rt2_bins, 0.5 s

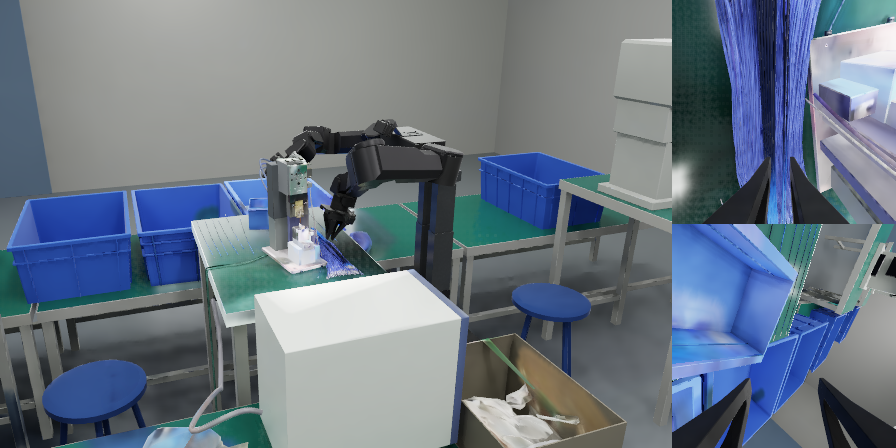R 426 -265 156, 81 0 -59, 57 26 78, 52. L 322 105 61, 31 1 -95, 95 4 31, 15. Camera 891 1754 739, -32 -88 -34, -94 34 0

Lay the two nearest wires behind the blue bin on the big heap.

0 178 122 100 123 172 132 118 118 162 143 125 123 142 216
